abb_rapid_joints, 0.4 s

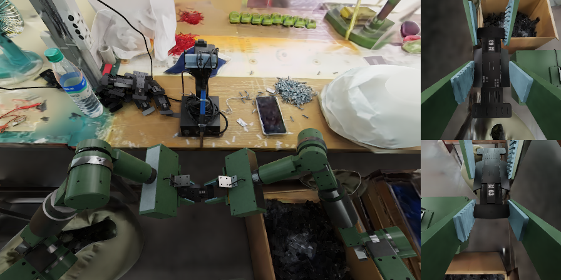R joints 144 -73 -121 -94 80 96 -34, 423 -70 714, 0 70 -71, 100 0 0, 43. L joints -131 -98 139 -108 -47 106 12, 423 -10 727, -1 -50 -87, -100 1 0, 48. Camera 262 -39 1267, 52 -6 -85, -6 -100 4
T_ROB_R: MoveAbsJ [144.4,-72.7,-121.2,-94.3,79.7,95.7,-34.4], vmax, fine, tool0;
T_ROB_R: g_MoveTo 43.1;
T_ROB_L: MoveAbsJ [-131.1,-97.7,139.3,-108.1,-46.9,106.3,12.2], vmax, fine, tool0;
T_ROB_L: g_MoveTo 48.5;

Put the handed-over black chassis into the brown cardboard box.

T_ROB_R: g_MoveTo 15.4;
T_ROB_L: g_MoveTo 20.0;
